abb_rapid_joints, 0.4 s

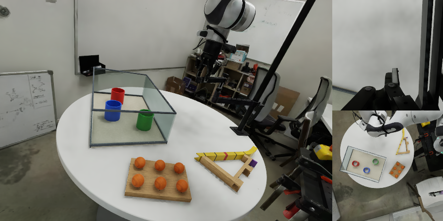R joints -4 39 -24 -94 20 128 -110, 622 -278 234, -1 2 -100, -96 26 2, 44. Camera 342 450 397, 45 -78 -44, -77 -58 25
MoveAbsJ [-3.8,39.2,-24.5,-93.7,20.3,128.5,-110.3], vmax, fine, tool0;
g_MoveTo 43.7;

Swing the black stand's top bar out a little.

MoveAbsJ [-3.6,40.5,-24.9,-91.8,20.0,128.4,-108.8], vmax, fine, tool0;
g_MoveTo 42.5;
